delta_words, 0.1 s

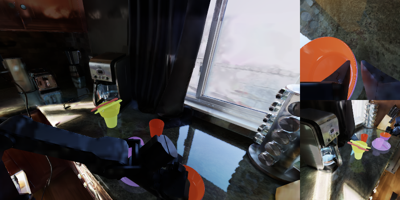R 99 408 171, 72 69 -8, -34 25 -90, 14. Camera 478, 1 47 88, 100 -2 0

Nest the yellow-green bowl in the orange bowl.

R right 1 up 10 near 1 tipaway 0 open 6
